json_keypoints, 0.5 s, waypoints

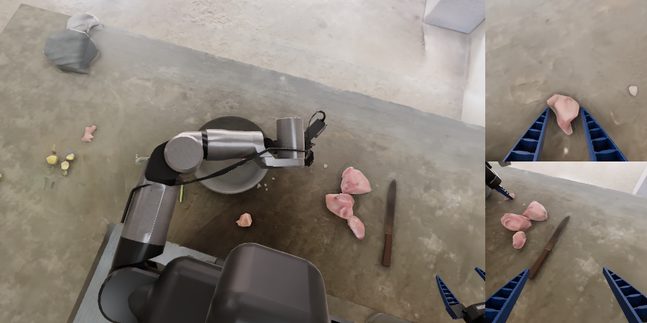R 237 -513 159, 70 38 -60, 47 -88 -1, 101. L 488 -57 15, 34 -17 -93, -42 -91 1, 43. Camera 135 25 931, 28 9 -96, 30 -95 0
{"right": {"points": [152.4, -558.9, 231.3, 207.9, -459.8, 159.5, 265.3, -566.4, 158.7]}, "left": {"points": [447.0, -36.9, 126.1, 474.7, -85.2, 15.2, 501.2, -28.3, 14.8]}}

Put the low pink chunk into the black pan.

{"left": {"points": [447.0, -37.0, 125.7, 481.4, -70.0, 14.5, 494.3, -42.5, 14.5]}}
